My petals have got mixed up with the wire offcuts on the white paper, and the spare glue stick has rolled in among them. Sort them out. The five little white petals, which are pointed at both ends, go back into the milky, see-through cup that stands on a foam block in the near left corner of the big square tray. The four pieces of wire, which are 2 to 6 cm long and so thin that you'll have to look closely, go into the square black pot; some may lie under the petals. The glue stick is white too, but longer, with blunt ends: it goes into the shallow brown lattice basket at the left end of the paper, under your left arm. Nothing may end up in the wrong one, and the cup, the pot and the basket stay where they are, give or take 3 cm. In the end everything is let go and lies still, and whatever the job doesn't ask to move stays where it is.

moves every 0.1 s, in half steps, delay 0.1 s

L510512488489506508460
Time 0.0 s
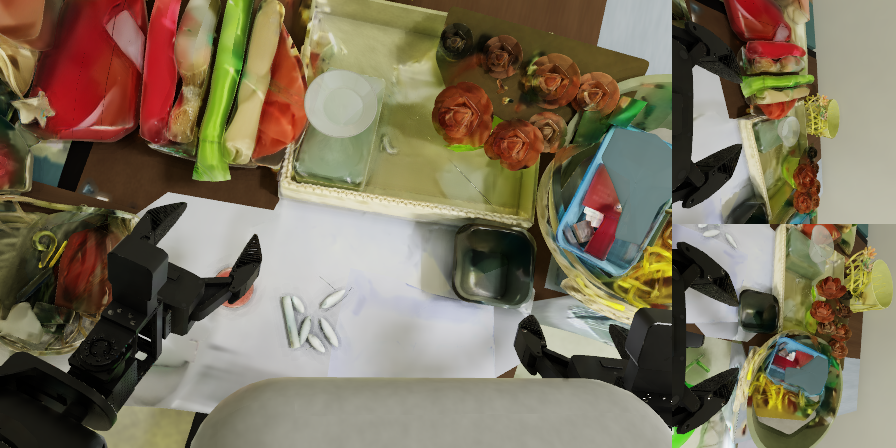C579 R570696260506582558599501489093e553645149 L464694293535555576591499459093e409626171

L522524476477514519460
L530516478477518520460e468536559
L533512482479516518463e476548570
L533516480477518520477
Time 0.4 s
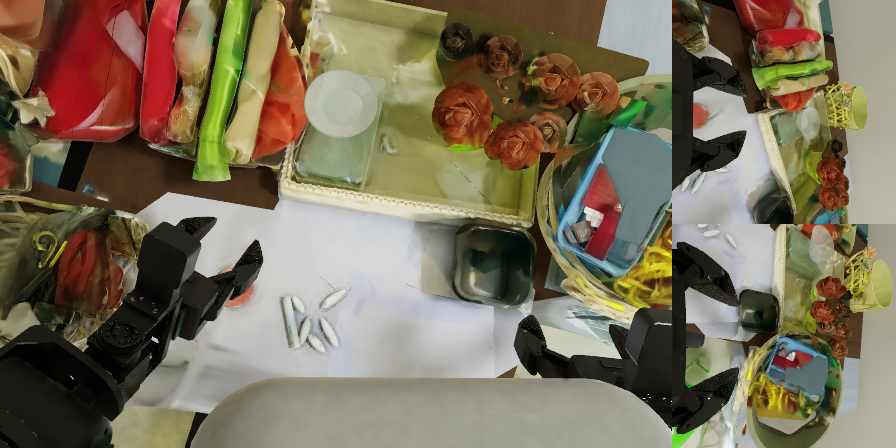C579 R570696260506582558599501489093e553645149 L467700287532571562587503451050e406632179

L533514482477518520487
L534512486479516518495
L536514483479516516500
L536518483482518513500
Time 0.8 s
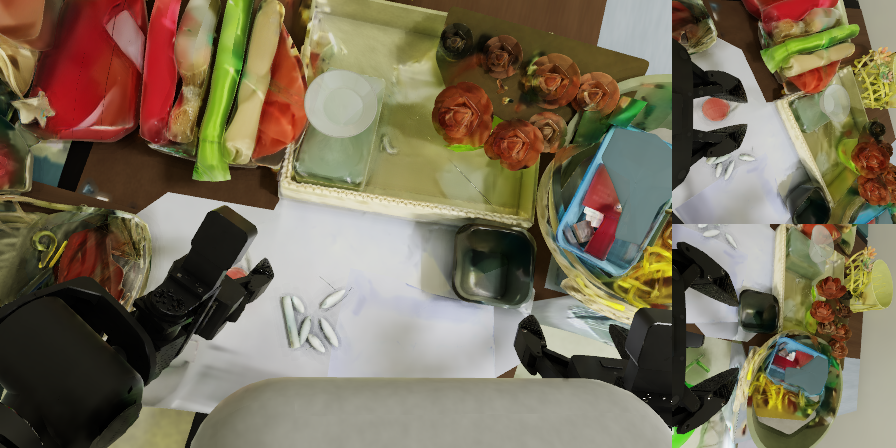C579 R570696260506582558599501489093e553645149 L472706280526586543580506440033e409644195

L526508495488510510500
L506516491481508520500e472514644
L506518489474510525500e485514672
L511522482467516531500e501510689
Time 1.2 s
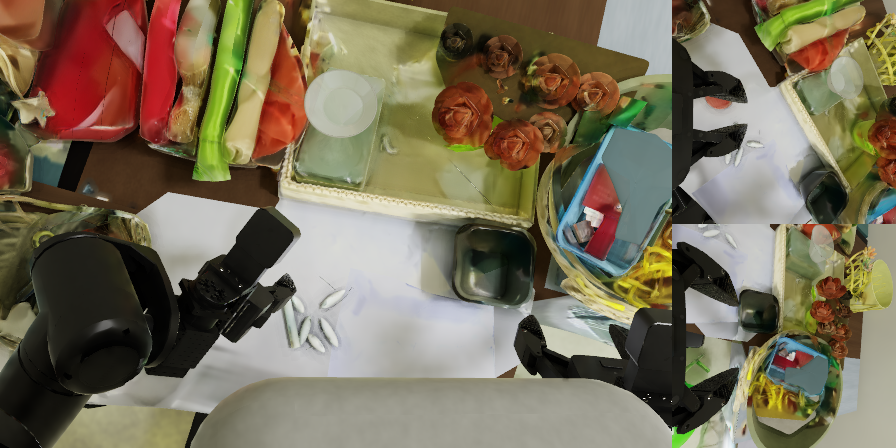C579 R570696260506582558599501489093e553645149 L479709276524591533575504434033e409649211

L502514489472514526500e495500660
L496518489471514530500e498488663
L494522491473514529500e494472662
L496526491478514526500e495464639
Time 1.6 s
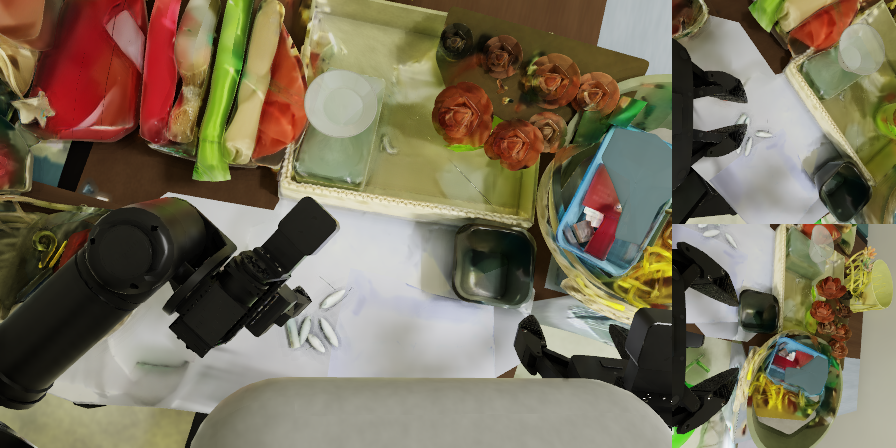C579 R570696260506582558599501489093e553645149 L483711272516597517569501428033e409650233

L492518499493510516500
L501510492494508509500
L504510489491506508500e508484545
L505510495493506507500
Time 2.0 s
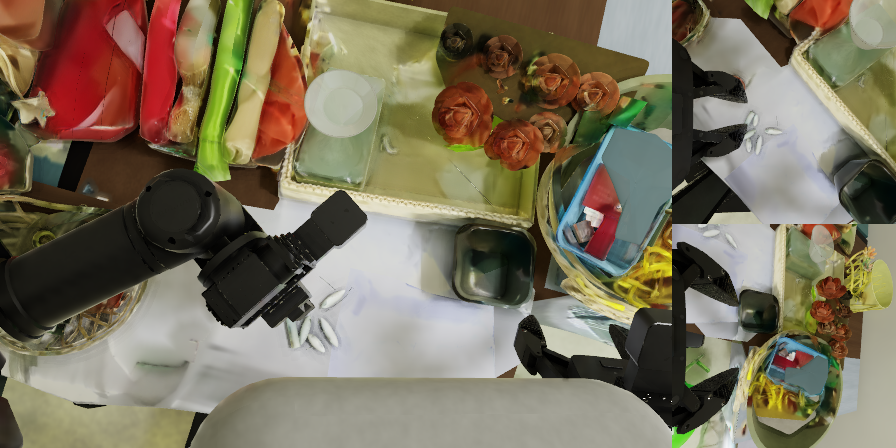C579 R570696260506582558599501489093e553645149 L483714270507599507564501423033e409645250

L503510493492506510500
L507510493491504508500e516484544
L507510495493506507500
L501506496497504505500
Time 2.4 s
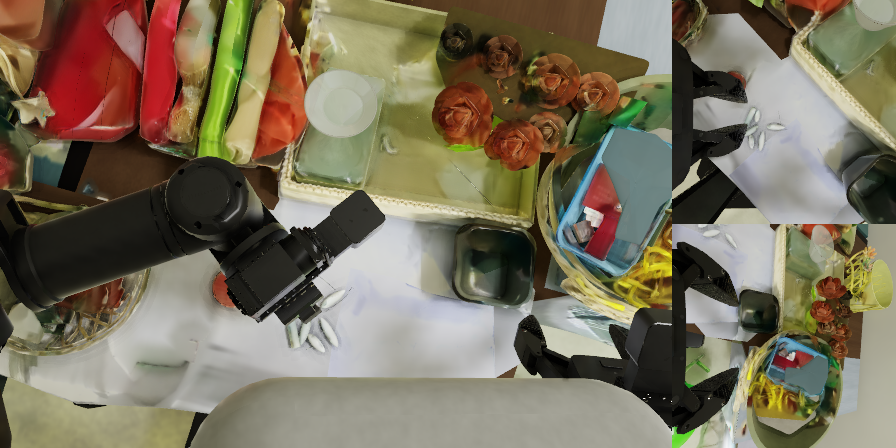C579 R570696260506582558599501489093e553645149 L485716269502600501561500421033e412643258

hold
Le497488517
Le497488517
L497500505
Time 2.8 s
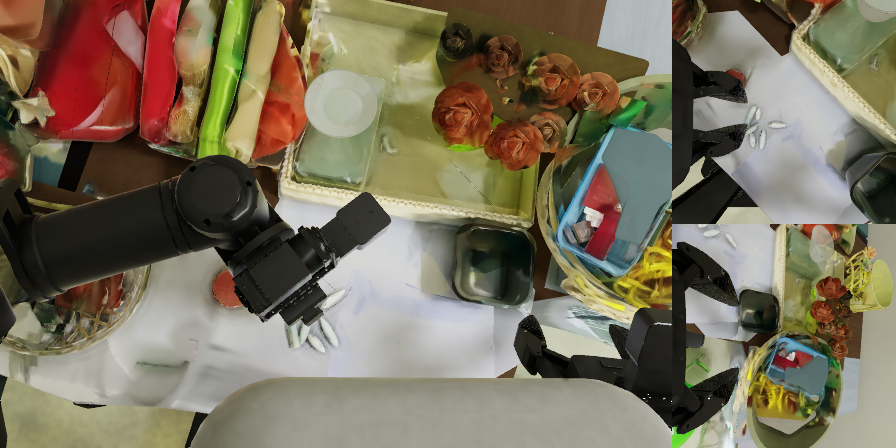C579 R570696260506582558599501489093e553645149 L485717268501600500561500420033e413642261

hold
hold
hold
hold
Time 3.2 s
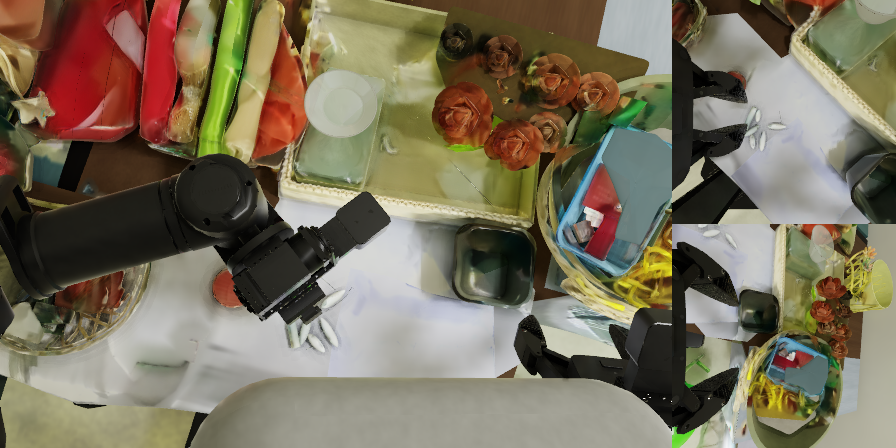C579 R570696260506582558599501489093e553645149 L485717268500600500560500420033e413641261

hold
hold
hold
L507506497e507500507
L529524493496498501500e524498520
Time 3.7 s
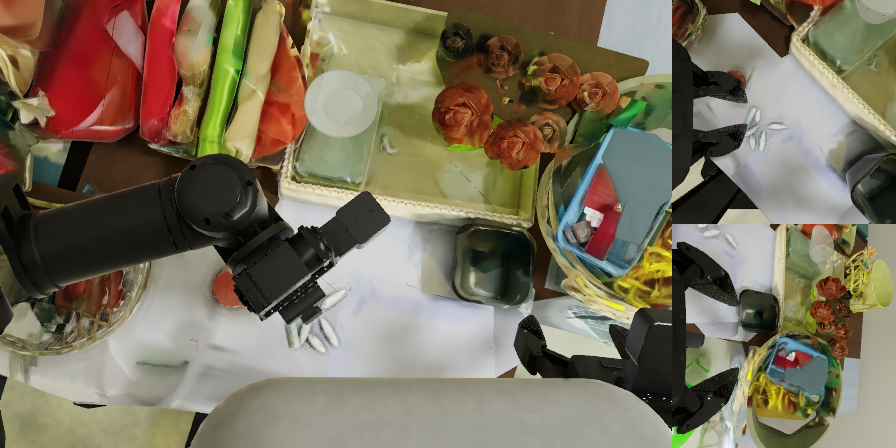C579 R570696260506582558599501489093e553645149 L485717268500600500560500420033e413641262

L549542491e545498534
L556552496e554494539
L547550501502500502500e550492538
L530534507e533492526
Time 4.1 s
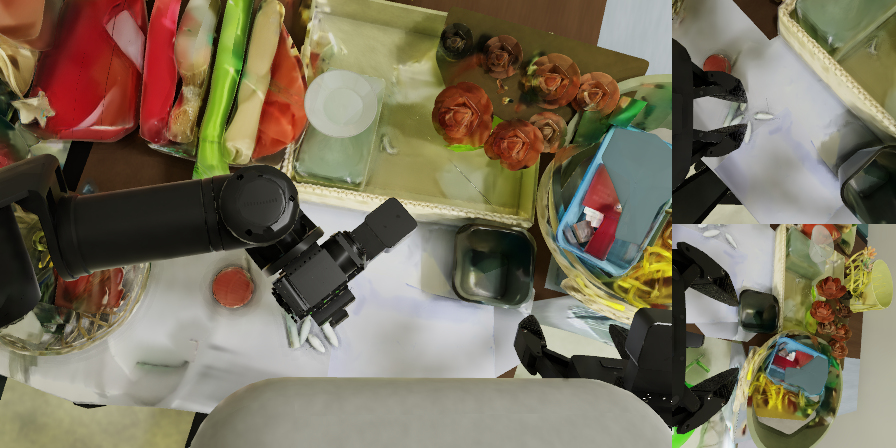C579 R570696260506582558599501489093e553645149 L493724267501600498562498421033e420640267

L511514502e514496512
hold
hold
hold
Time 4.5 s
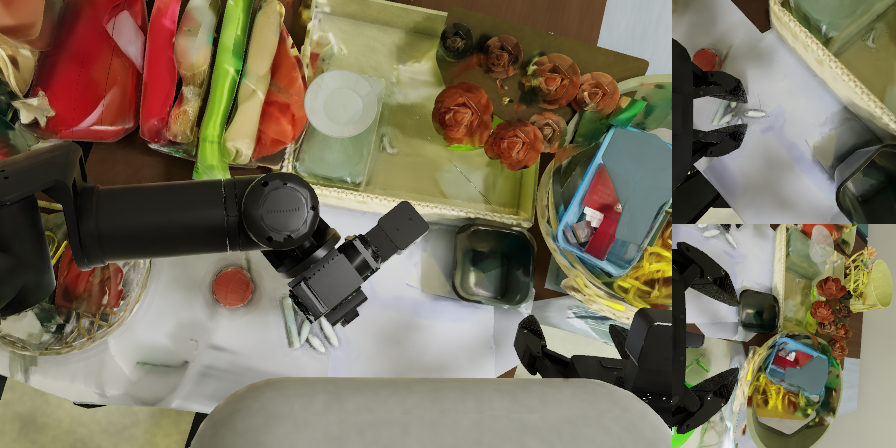C579 R570696260506582558599501489093e553645149 L497729268500600500562500421033e424639271

hold
L502516500500502500488
L500528500502502500488
L497528496500502500491
L499522492
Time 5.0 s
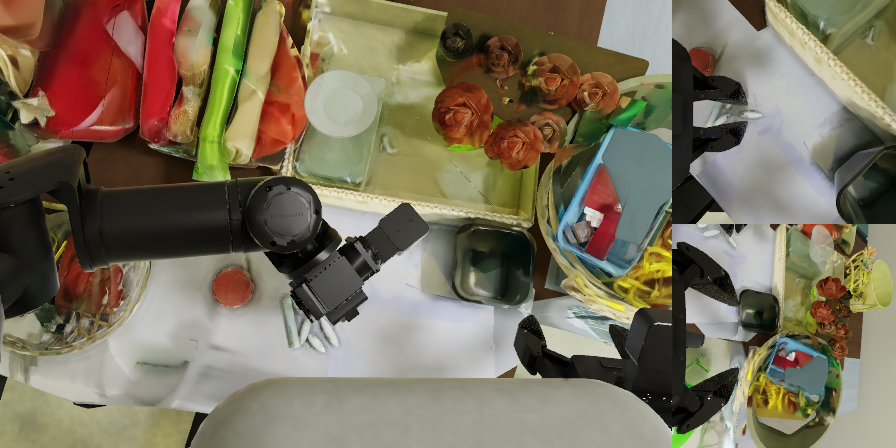C579 R570696260506582558599501489093e553645149 L497732269500600501561500421023e425640270

L499518496
L499516494
L497516494
L499512494
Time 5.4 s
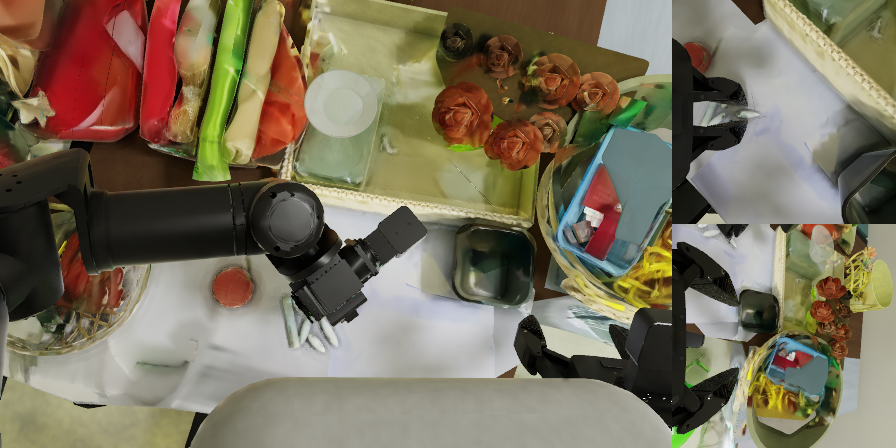C579 R570696260506582558599501489093e553645149 L497735268500600501561500421021e426640270

L499510496
L499510496
L497510496
L499510494
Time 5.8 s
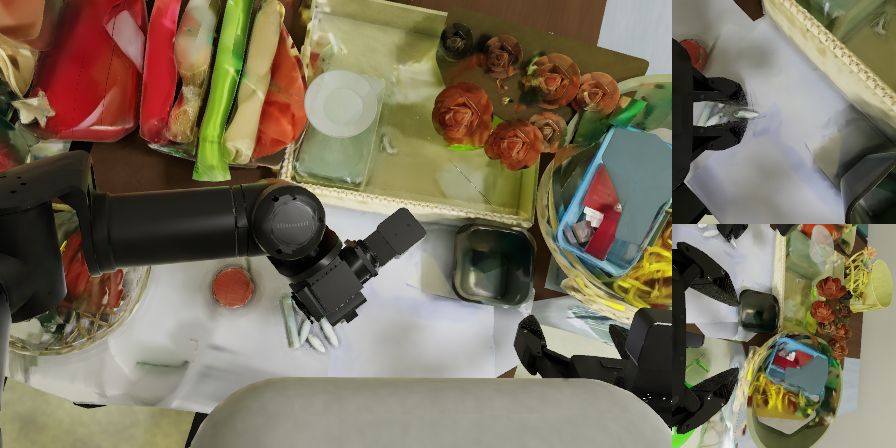C579 R570696260506582558599501489093e553645149 L497737268500600500561500421021e426641269

L499506494
L499502494
L499502496
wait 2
L500504498
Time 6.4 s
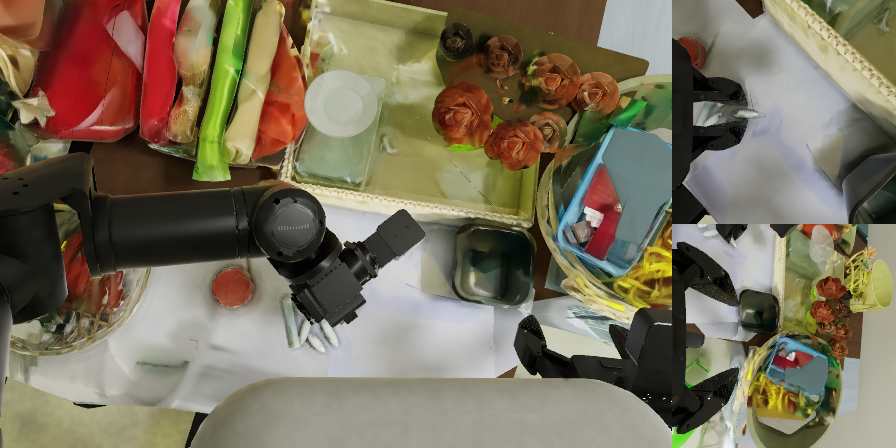C579 R570696260506582558599501489093e553645149 L497738268500600500561500421021e426641269

L500506500
hold
hold
hold
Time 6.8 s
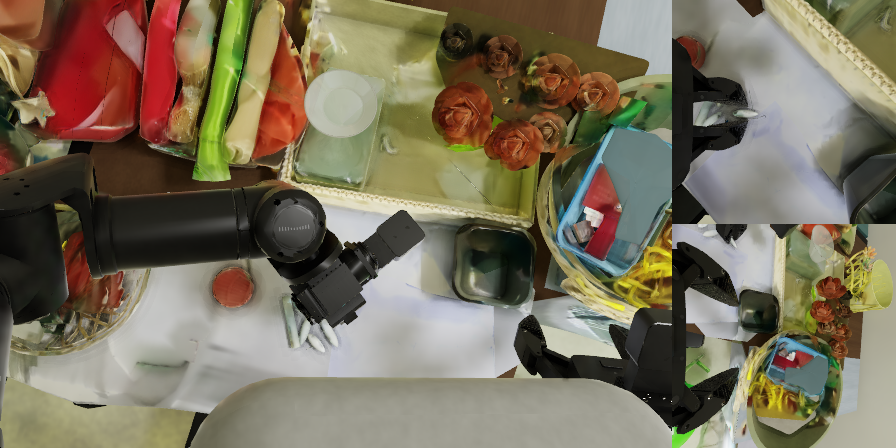C579 R570696260506582558599501489093e553645149 L497739268500600500561500420021e427641269

hold
L500504500
L500506500
L500506500
L498506500
L498506500
L498506500
L498506500
L496506501
L496506501
L496506501
L496506501
L496506501
L496506501
L496506501
L496506501
L496500501
L496494501
L498494498500500500480
L500496500500500500480
